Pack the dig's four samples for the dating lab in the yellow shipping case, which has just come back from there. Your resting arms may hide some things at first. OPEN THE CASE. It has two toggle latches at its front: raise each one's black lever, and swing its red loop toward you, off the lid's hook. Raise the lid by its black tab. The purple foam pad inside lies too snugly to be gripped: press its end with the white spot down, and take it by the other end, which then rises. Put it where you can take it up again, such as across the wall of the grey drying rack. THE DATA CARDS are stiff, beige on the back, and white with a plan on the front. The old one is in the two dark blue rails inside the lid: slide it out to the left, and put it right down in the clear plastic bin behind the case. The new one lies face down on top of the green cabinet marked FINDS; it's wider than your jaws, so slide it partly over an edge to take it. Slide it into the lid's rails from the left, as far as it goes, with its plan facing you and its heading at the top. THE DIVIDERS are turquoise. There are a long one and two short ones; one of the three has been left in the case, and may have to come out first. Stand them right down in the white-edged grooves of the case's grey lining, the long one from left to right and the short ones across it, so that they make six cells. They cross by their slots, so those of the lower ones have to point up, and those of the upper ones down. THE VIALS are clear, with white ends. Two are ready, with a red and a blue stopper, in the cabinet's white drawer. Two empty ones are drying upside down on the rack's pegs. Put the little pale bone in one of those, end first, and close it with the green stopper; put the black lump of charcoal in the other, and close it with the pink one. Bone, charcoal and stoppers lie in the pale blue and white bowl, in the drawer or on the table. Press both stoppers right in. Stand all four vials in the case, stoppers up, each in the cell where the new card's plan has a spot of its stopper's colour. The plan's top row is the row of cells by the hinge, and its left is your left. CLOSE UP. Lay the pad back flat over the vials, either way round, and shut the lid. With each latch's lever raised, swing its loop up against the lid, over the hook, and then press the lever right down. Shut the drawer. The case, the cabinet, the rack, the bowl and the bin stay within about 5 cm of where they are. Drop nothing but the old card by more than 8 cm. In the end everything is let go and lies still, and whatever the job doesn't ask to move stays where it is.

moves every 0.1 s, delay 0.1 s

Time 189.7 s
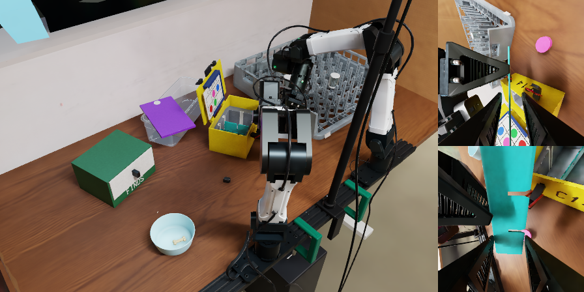C542 R554690490469576443481554582045 L545687486524562574466577446030

L499492506503498501500
L499492506503498501500
L500492505
L500493505
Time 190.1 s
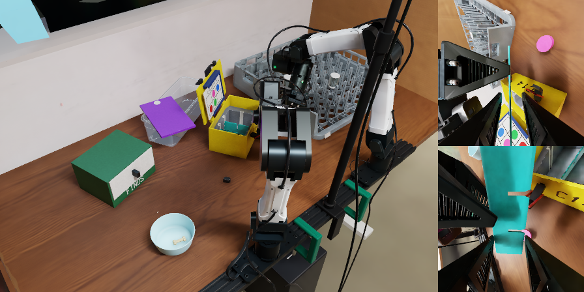C542 R554690490469576443481554582045 L545686487524562575466578447030

L499494504
L499496503
L500498501
hold
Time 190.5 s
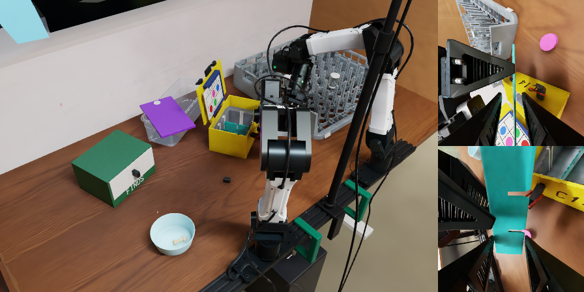C542 R554690490469576443481554582045 L545685488523561576466578448030

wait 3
L500501499
L500503499
L500503498
L500504497
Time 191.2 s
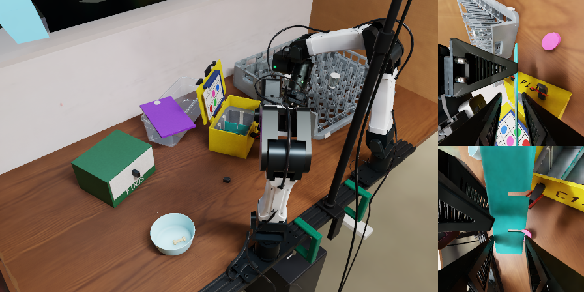C542 R554690490469576443481554582045 L545684488523560577467579449030

L500505497499500500470
L500505497499500500470
L500504498499500500490
L502501498
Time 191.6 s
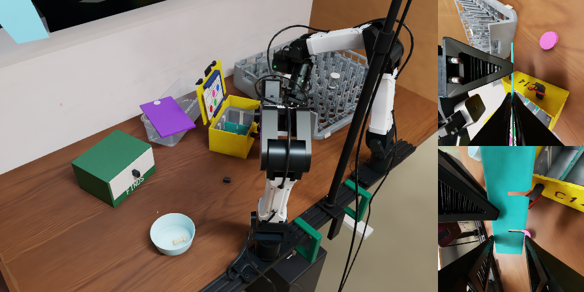C542 R554690490469576443481554582045 L544685488521561576467578447003

L502501498
L501501498
L501501498
L501501498
L501501498
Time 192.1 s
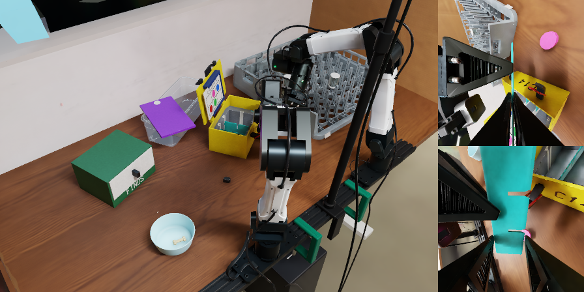C542 R554690490469576443481554582045 L544685488521561577467578447002

L501501498
L501500498
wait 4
R501501500500500500522
R501501500500500500522
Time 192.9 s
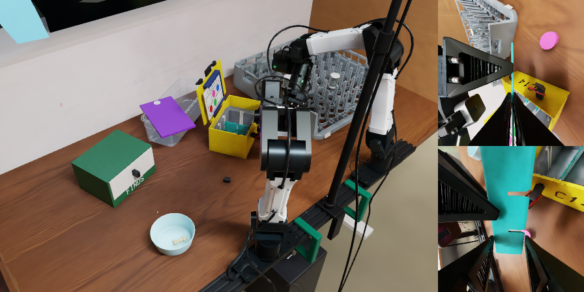C542 R554690490469576443481554582052 L544685488522560577467578448003

R501501500500500500514
R500499501 L498503500
R501494504 L497504501
R503490508 L497503501
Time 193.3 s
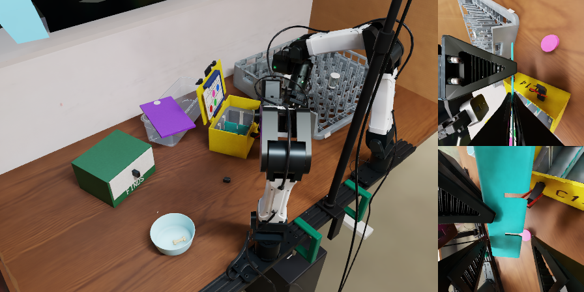C542 R554690490470577443481554582065 L545684487524560577467579449003

R510482518 L494502504497496499498
R515475530502500503500 L490500509495493496498
R523477541504500505500 L482494520491484489498
R529482544504498506500 L475486532489476483498
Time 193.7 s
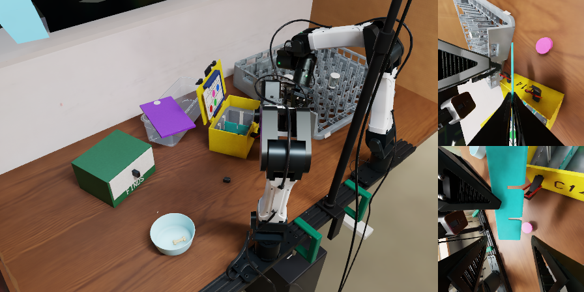C542 R560685495471576441486557581065 L544687487523565572471575441003

R529487540506497506465 L467482538486467476498
R526490536508496508465 L463483539484461472498
R502497516514499515483 L462486536483456470498
R481505499518503521500 L462488534483454469498
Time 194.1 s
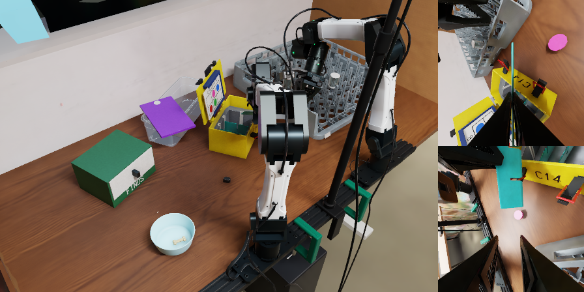C542 R568683505468577444485554583031 L537684495517574565505565424003

R469508485514509525500 L462491531483452470498
R465503477506513527500 L461493530482451472498
R467502481500515528500 L462495527482450474498
R471502483497515528500 L462496526483449475498
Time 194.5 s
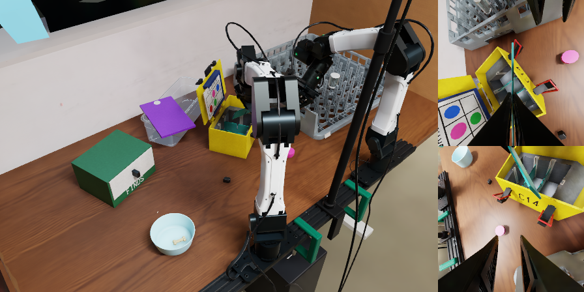C542 R556691506439573469479523595031 L526682503513586550560533427002

R476496489499514526500 L466499522485452478498
R480492493501513524500 L470502520486454480498
R483486499504514522500 L479511515491468487498
R486485503505515520500 L485518512497480493498
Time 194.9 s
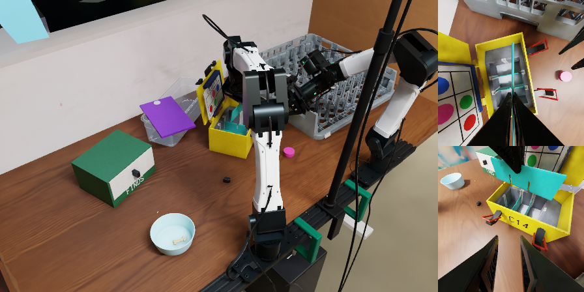C542 R547691506415551487487504599031 L519683507512591539590507457002

R491488504503518519500 L490515507499489498498
R494492506502520519500 L491513503499493499498
R499503504496518513500 L492511500498495500498
R501513504491516507500 L492510501498496500498
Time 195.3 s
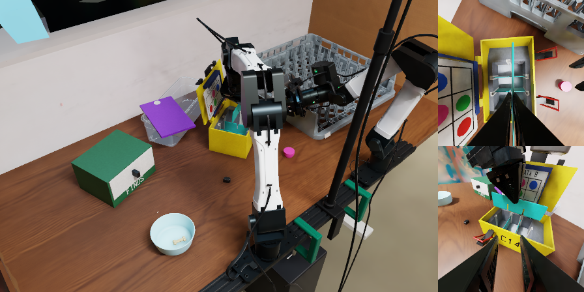C542 R543685506403526503501491600031 L518685509512591541593505463002

R502515505490512501500 L492509501498497501498
R502509506493508499500 L492509501498497501498
R501500507497505500500 L492508501498497501498
R500498505499503501500 L493507501
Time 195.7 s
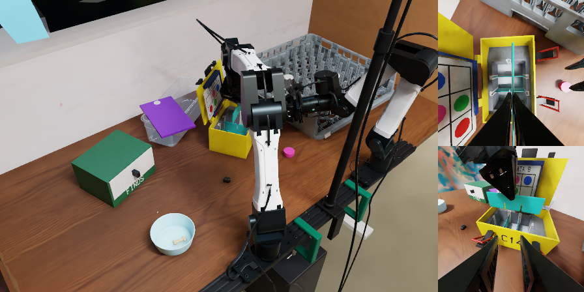C542 R543690506404526509509499600031 L518686509512591540593504464002

R500498504 L495504501
R500498504 L498501501
R500499504
R500499503
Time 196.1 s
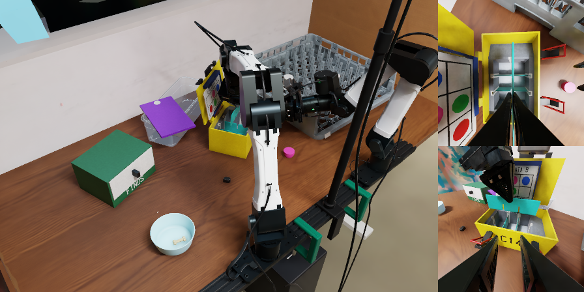C542 R543690506404526510510500600031 L516687509510591539594504466002

R500499502
hold
hold
L499504501
L497509501498500499498
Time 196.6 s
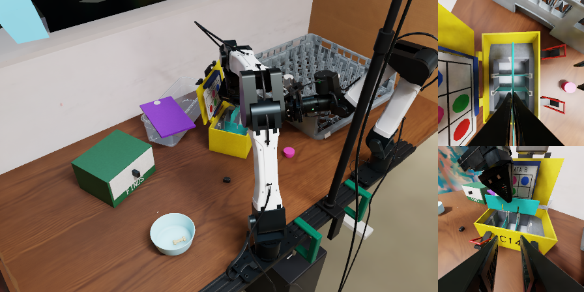C542 R543690506404526510510500599031 L516687509510591540594505466002

L497515500497500499498
L496519499495500499498
L498517499496500499498
L499515500497500500498
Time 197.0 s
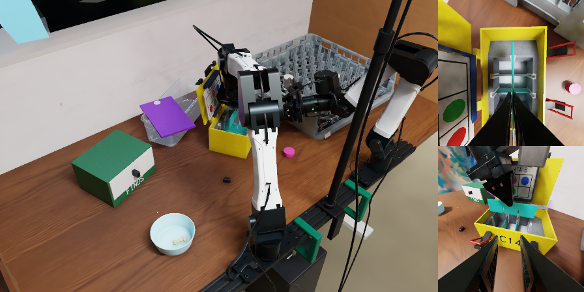C542 R543690506404526510510500599031 L515692510510593536594502466002

L500509500
L500505499
L501504498
L501503499
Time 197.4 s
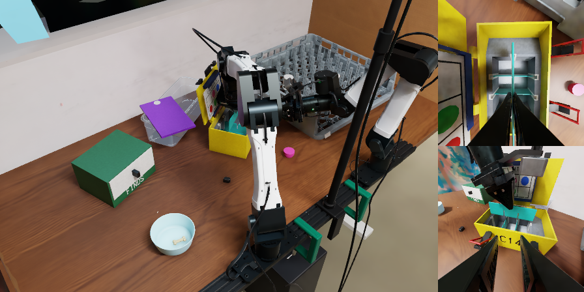C542 R543690506404526510510500599031 L515694510510593536594502466002

L501504498
L501503498
L501503498
L501502499
L501502499
hold
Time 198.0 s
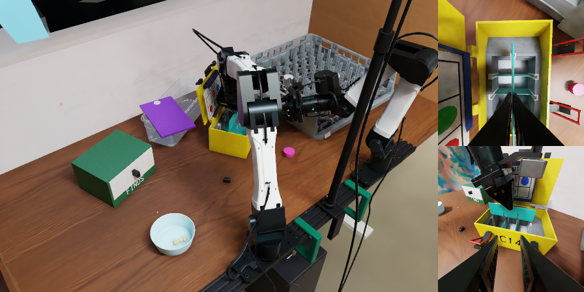C542 R543690506404526510510500599031 L515695510511593535594502466002

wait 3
L501503500499501499498
L501507500498501499498
L500510500497500499498
L500510500
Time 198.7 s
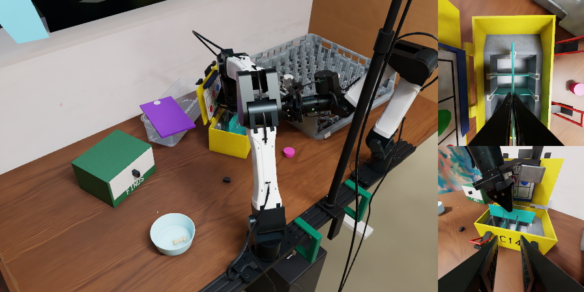C542 R543690506404526510510500599031 L515698509511594533594501466002

L500504500
hold
hold
hold
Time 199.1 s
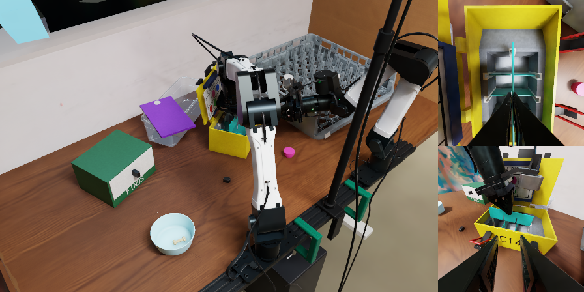C542 R543690506404526510510500599031 L515699509511594532594500466002

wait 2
L501499501
L502499502
L503500503501501500498
L504500503
L504500503
L503500502
L502503502500501500498
L502505502499501500498
L502505502
L502505502
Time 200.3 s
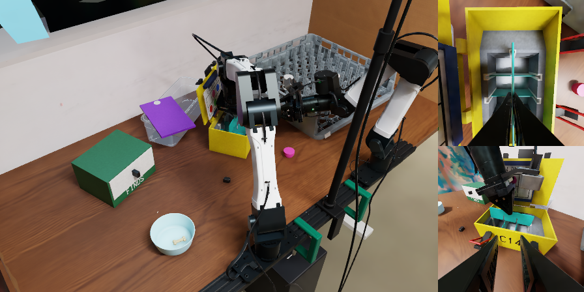C542 R543690506404526510510500599031 L515700510511594532594500466002

L502502502
L502500502
L502500501
L502500501
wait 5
L501499501
L500498501
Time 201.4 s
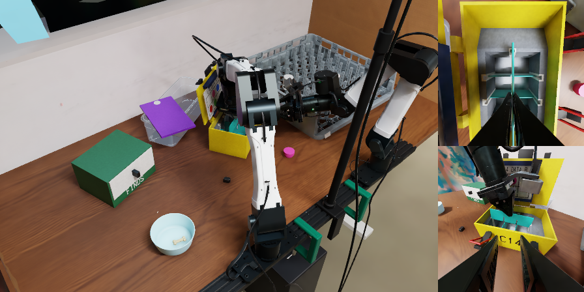C542 R543690506404526510510500599031 L515701510512594531594500466002

L500498501
L500498502
L500498502
L500498501
L500497501
L500497501
L500497501
L500497501
L500497501
L500497501
L500498501
L500498501
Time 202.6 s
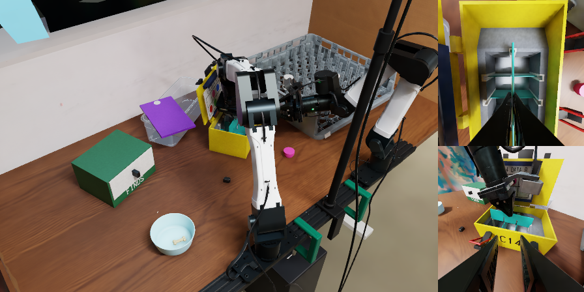C542 R543689506404525510510500599031 L515701510511594531594500466002

L500498501
L500500500502500499498
L500501500503500497498
L499503499503500496498
L500504498504500495498
L502505497504500494498
L502506496504501494498
L502508496503501494498
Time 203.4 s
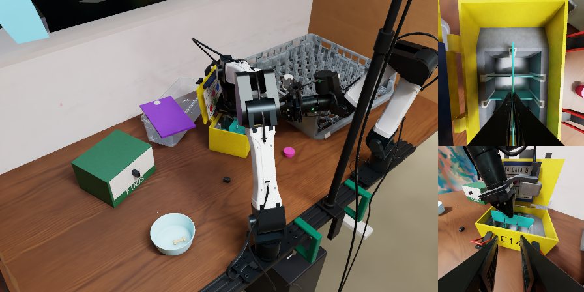C542 R543689506404525510510500599031 L515703510513593534594499466002

L502508496503501495498
L502509496503501496498
L502511496503501496498
L503512496502500496498
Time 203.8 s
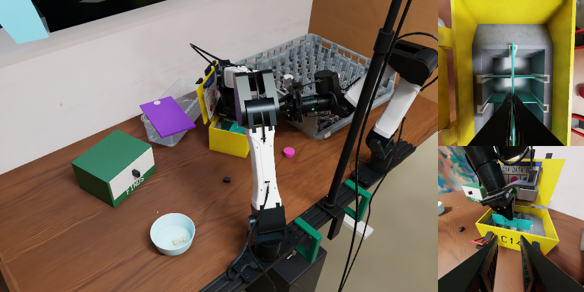C542 R543689506404525510510500599031 L515706511515592536594498466002

L503513496501500497498
L503515495501500497498
L503518495500500497498
L502515495500500497498
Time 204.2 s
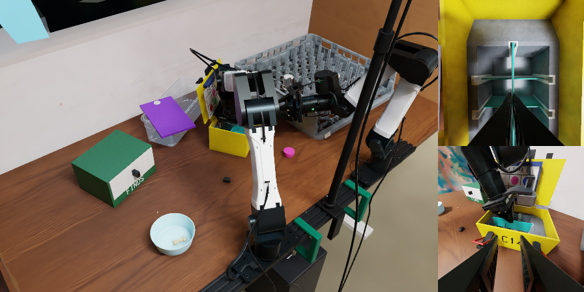C542 R543689506404525510510500599031 L515709511515591538594499465002

L502512494499500497498
L502510494499500497498
L502510494499500497498
L502510494499500497498
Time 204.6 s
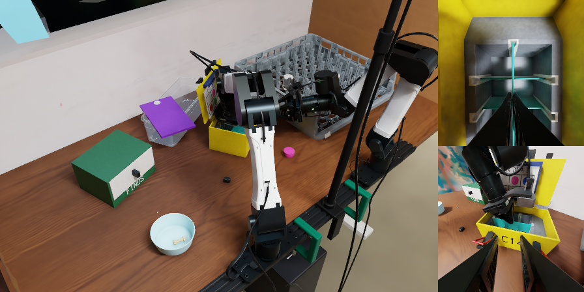C542 R543689506404525510510500599031 L515710511515591538594499465002

L502510494499500497498
L502507495498500497498
L502505495498500497498
L502504495498500498498
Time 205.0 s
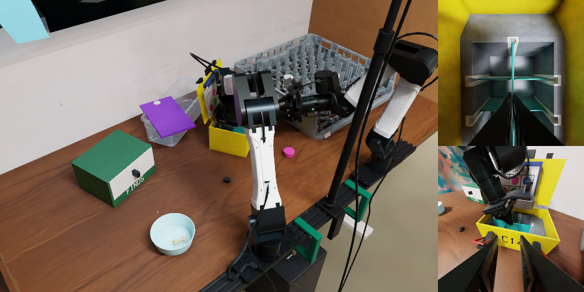C542 R543689506404525510510500599031 L515711511516591539594499465002

L502504495
L502504496
L502504496
L502504496
L502504496498500499514
L502504497498500499512
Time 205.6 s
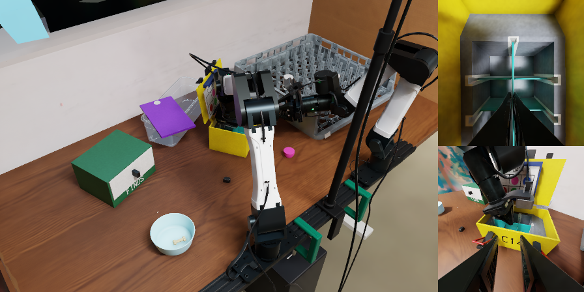C542 R543689507404525510510500599031 L515711510517591538594498465005

L502495498499500499508
L499484502
L501471502
L503457503503500501500
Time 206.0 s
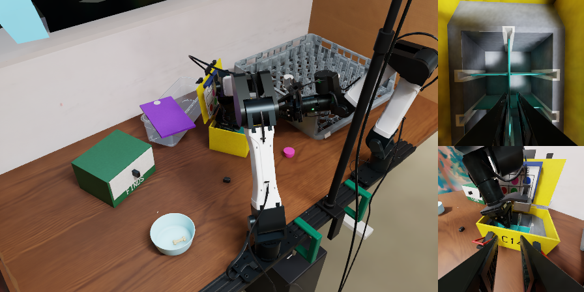C542 R543689507404525510510500599031 L516712508518592534594494466014

L505443503505500502500
L506430504507500502500
L505430508510500502500
L502436517513500504500
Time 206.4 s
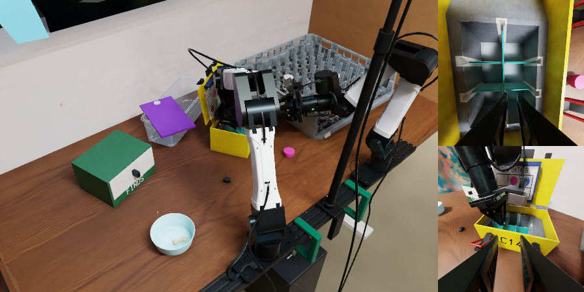C542 R543689507404525510510500599031 L517703503521594528594489466014

L501453515511500504500
L500465513509500504500
L499470513509500504500
L499470513509500504500
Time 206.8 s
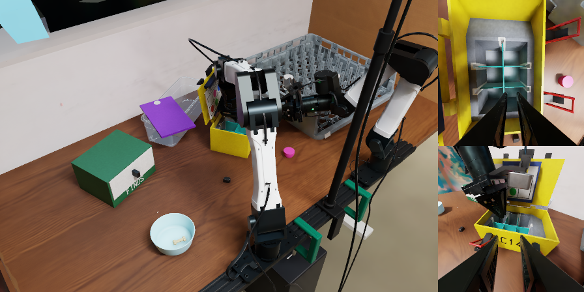C542 R543689507404525510510500599031 L518699503521593530594490466014

L499470513509500505500
L499470513509500505500
L498473511508499504500
L496481507506499504500
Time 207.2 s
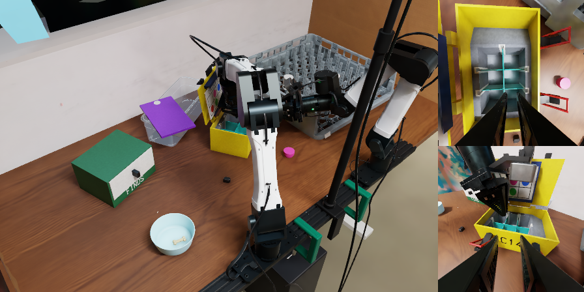C542 R543689507404525510510499599031 L519693506520592535593493465014

L495492504503499503500
L496501501
L498503500
L499503500
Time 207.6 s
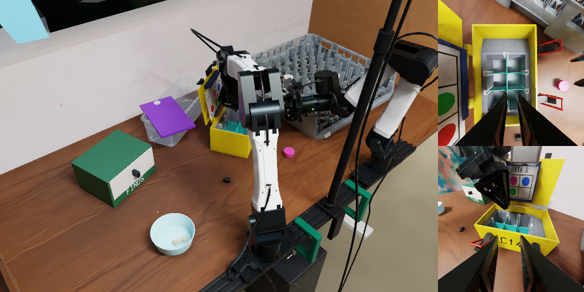C542 R543689507404525510510499599031 L518691507518591538594496465014

L499503500
L500503500
L500503500
L500503500
L500503500
L500503500
L500503499
L500502500
L500503499
L500503499
L500502499
L500503499
L500502499
R500500493499500498539 L501503494497498499524
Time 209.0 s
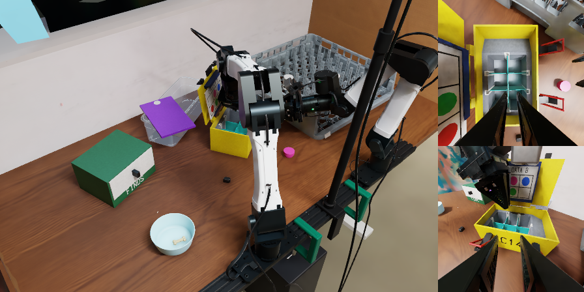C542 R543689507404525510510499599031 L517691507517591538594497466014

R501500486498500496539 L502502490495496499524
R504496469496504491519 L493496473493496502512
R507492456494509487500 L484489460493496506500
R519487444495513481500 L472481443496499512500
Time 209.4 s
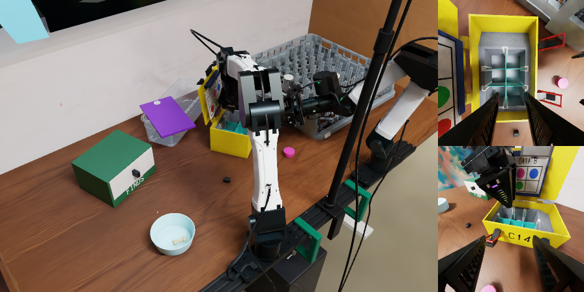C542 R544690494408538506508504600069 L518692501516594531594494468037

R528486442496517476500 L460473434499501516500
R536483447500510474500 L445483435504495516500
R538482453501503475500 L438499440507489514500
R541481469502500480500 L432519453510477508500
